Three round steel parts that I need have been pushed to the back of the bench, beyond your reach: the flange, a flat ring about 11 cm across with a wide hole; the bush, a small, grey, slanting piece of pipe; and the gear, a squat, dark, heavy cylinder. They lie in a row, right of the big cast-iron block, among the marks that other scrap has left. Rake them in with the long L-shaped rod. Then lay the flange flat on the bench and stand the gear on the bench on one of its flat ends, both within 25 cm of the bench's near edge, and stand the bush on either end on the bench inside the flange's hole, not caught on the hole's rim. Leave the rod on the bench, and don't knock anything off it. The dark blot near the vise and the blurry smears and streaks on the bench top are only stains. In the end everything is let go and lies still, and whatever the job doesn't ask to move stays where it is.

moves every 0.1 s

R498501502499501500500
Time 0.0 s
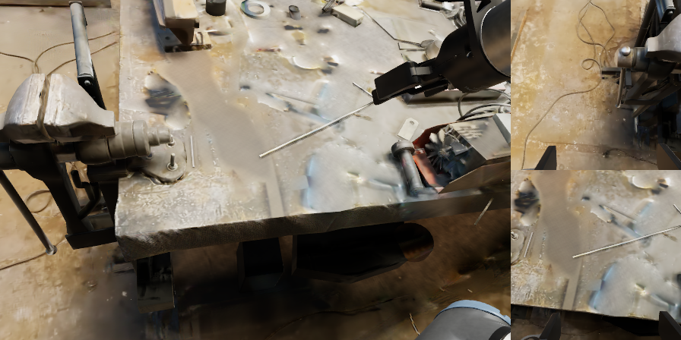C554 R564585350486588546595499532087 L387587291483588545594501534087

R494506507498504502500
R487513516495509503500
R478521526492514505500
R469532536489520507500
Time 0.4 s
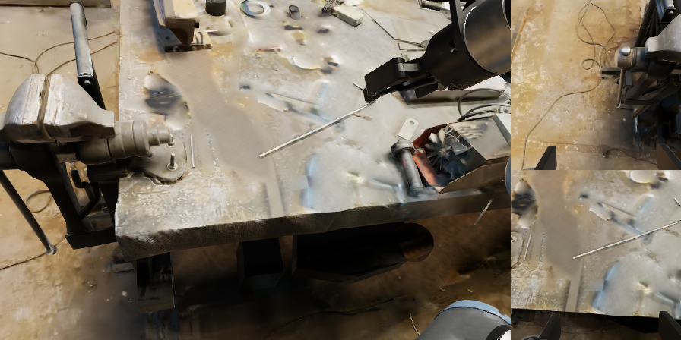C554 R562588353487589544596501526087 L387587291483588545594501534087

R462543545486526509500
R456556552484532510500
R452568557482536510500
R450581560480540509500
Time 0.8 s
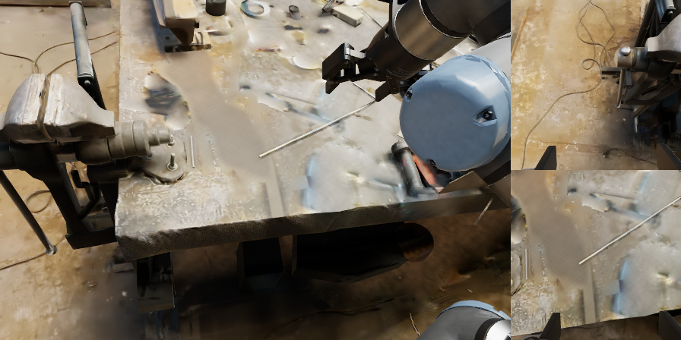C554 R551600364490593535599511501087 L387587291483588545594501534087

R450592561479543509500
R452601559479545507500
R455609555479547506500
R467585540485536504500
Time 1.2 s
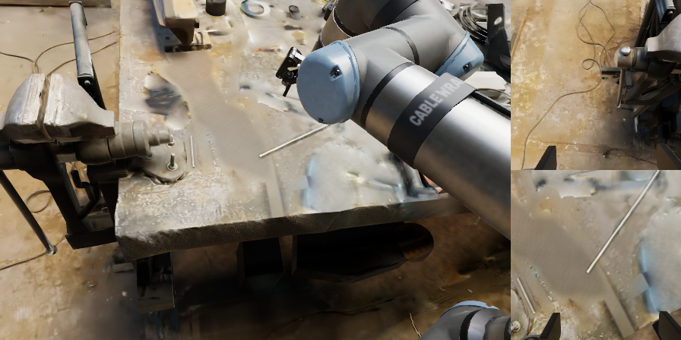C554 R539623378494598521592513464087 L387587291483588545594501534087

R471588535485535503500
R474589531486535502500
R476594529486536501500
R479595525486535500500
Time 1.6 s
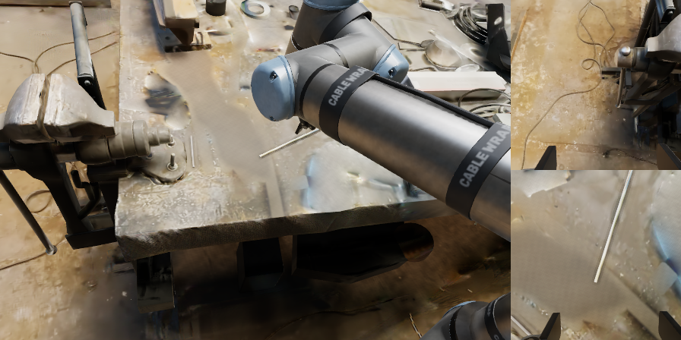C554 R533644386497599510577509437087 L387587291483588545594501534087

R483588520488532499500
R487575515490527499500
R491556510493520499500
R494536507495513499500
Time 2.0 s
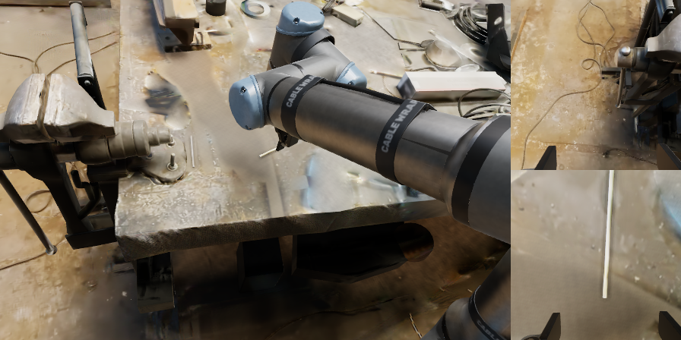C554 R529663390499600501561501421087 L387587291483588545594501534087

R497521504497507500500
R498511503498504500500
R499505502
R499502501
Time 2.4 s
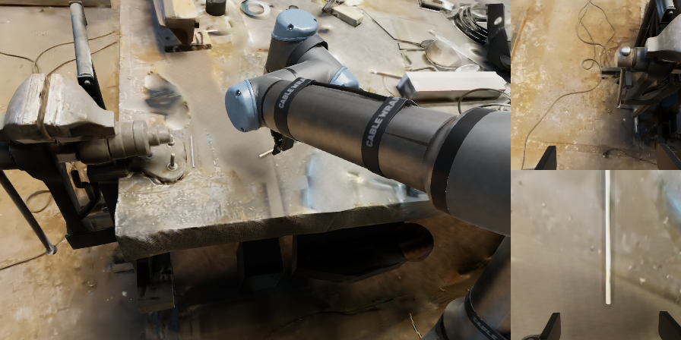C554 R529667391500600499557500418087 L387587291483588545594501534087

hold
hold
hold
hold
